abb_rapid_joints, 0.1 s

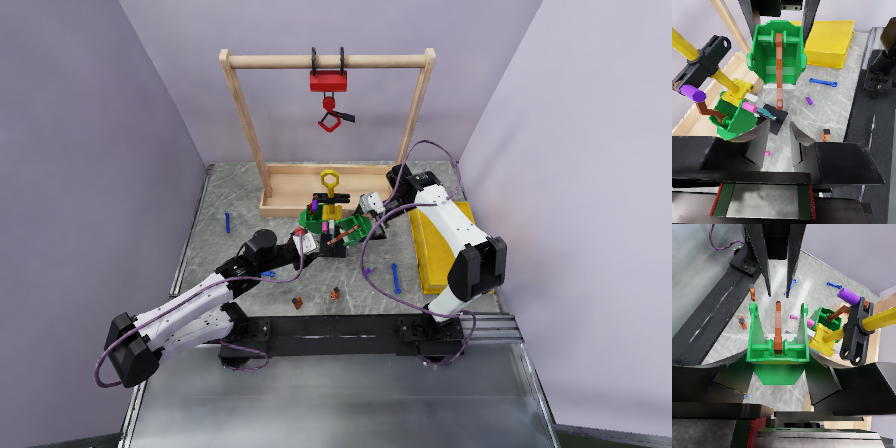R joints 19 92 83 -73 -65 -95, 243 -70 247, -25 87 -42, 90 37 23, 70. L joints -46 49 31 1 17 17, 194 51 220, 43 -86 -27, -90 -38 -21, 34. Camera -184 0 968, 53 -1 -85, -1 -100 0
T_ROB_R: MoveAbsJ [19.3,92.0,83.0,-73.2,-64.6,-95.4], vmax, fine, tool0;
T_ROB_R: g_MoveTo 70.0;
T_ROB_L: MoveAbsJ [-46.4,48.6,31.0,0.8,17.5,17.1], vmax, fine, tool0;
T_ROB_L: g_MoveTo 33.7;

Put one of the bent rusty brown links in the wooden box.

T_ROB_R: g_MoveTo 28.8;
T_ROB_L: MoveAbsJ [-46.4,48.6,30.9,2.0,17.9,17.1], vmax, fine, tool0;
T_ROB_L: g_MoveTo 33.8;
